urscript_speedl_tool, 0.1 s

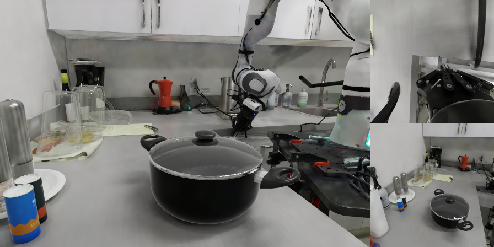R 243 308 1047, -46 88 15, 87 41 26, 0. Camera 282, 0 23 97, 100 0 0

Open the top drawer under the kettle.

speedl(in_tool([-0.024, 0.002, -0.004, -0.07, -0.04, -0.06]), a=5)
rq_move(255)
